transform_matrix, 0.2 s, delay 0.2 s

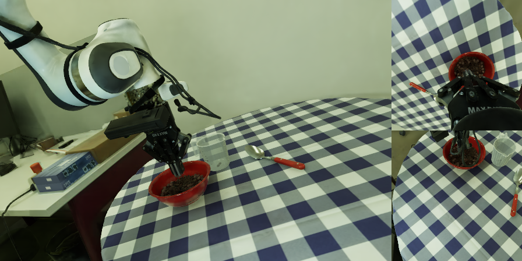R 529 61 86, 1 0 -100, -26 97 -1, 6. Camera 149 -384 348, 70 65 -30, 56 -76 -32
matrix: -0.965 -0.262 0.012 0.529 -0.262 0.965 -0.005 0.061 -0.010 -0.008 -1.000 0.086; gripper: 0.006

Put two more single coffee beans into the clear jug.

matrix: -0.965 -0.261 0.004 0.525 -0.261 0.965 -0.006 0.061 -0.002 -0.006 -1.000 0.093; gripper: 0.000
